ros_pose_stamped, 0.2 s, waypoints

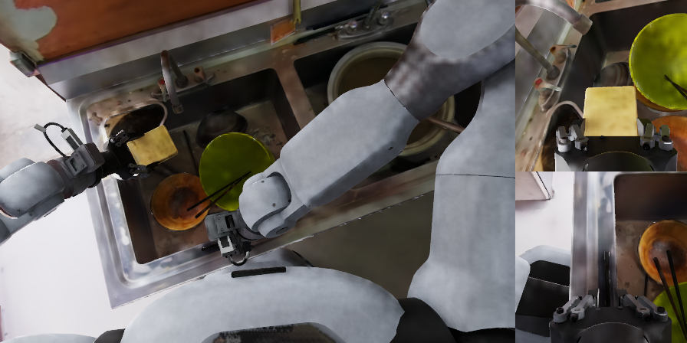R 182 67 14, -8 34 -94, 97 23 0, 24. L 418 225 61, 46 -47 -75, -87 -42 -27, 71. Camera 117 0 814, 27 -3 -96, -11 -99 0
right_pose: {position: {x: 0.1818, y: 0.0673, z: 0.0136}, orientation: {x: -0.611, y: -0.772, z: -0.107, w: 0.139}}
right_gripper: {position: 0.0240}
left_pose: {position: {x: 0.4175, y: 0.2246, z: 0.0608}, orientation: {x: 0.767, y: -0.535, z: 0.348, w: 0.065}}
left_gripper: {position: 0.0705}

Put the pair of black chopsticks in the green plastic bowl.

right_pose: {position: {x: 0.1842, y: 0.0678, z: 0.0109}, orientation: {x: -0.612, y: -0.772, z: -0.108, w: 0.137}}
right_gripper: {position: 0.0217}
left_pose: {position: {x: 0.3598, y: 0.2090, z: 0.0324}, orientation: {x: 0.791, y: -0.498, z: 0.351, w: 0.062}}
left_gripper: {position: 0.0599}
